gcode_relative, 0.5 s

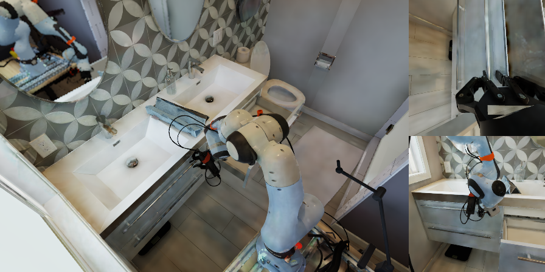R 596 -31 -103, 53 49 -69, 75 11 65, 31. Camera -9 426 1043, 48 -43 -76, -67 -74 0

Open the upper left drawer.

G91 G1 X-0.3 Y-0.3 Z0.0 A0.0 B0.0 C0.0 S30.0
